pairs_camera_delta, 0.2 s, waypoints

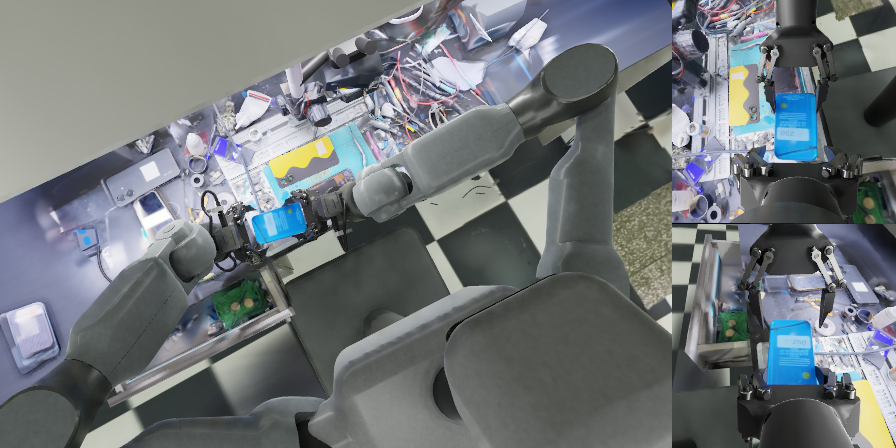R -105 -8 1070, -61 17 78, -31 -95 -3, 70. L -168 11 1049, 31 -14 94, 31 95 4, 89. Camera 1144, 0 -13 -99

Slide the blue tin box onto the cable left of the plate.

R: position x=+0 y=-3 z=+0 rotation rx=+1.4 ry=+0.3 rz=-0.5 grip=-24 | L: position x=+7 y=-1 z=+11 rotation rx=-0.3 ry=+0.0 rz=+0.0 grip=+1
